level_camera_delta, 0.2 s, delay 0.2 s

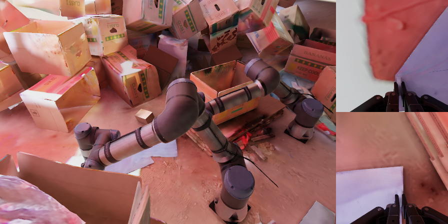R 49 911 911, 0 100 -1, 100 0 3, 8. L -371 912 641, 0 100 0, 96 0 29, 8. Camera 940, 0 62 79, 100 0 0

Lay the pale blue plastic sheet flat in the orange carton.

R499500498500500500492 L500500500500500500492
